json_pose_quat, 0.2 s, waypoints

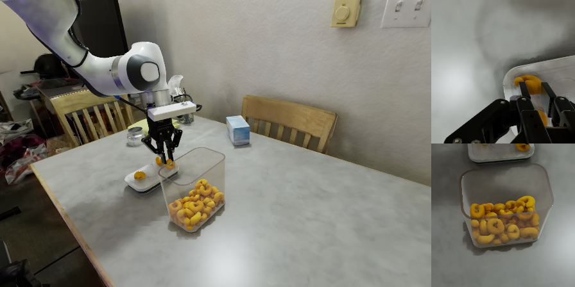R 620 141 67, -9 -18 -98, -99 13 7, 20. Camera 273 -428 451, 63 62 -46, 68 -73 -6
{"arm": {"position": [0.620, 0.141, 0.067], "rotation": [0.093, 0.657, -0.747, 0.037], "gripper": 0.020}}

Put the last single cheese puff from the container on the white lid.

{"arm": {"position": [0.617, 0.141, 0.068], "rotation": [0.093, 0.658, -0.747, 0.037], "gripper": 0.028}}
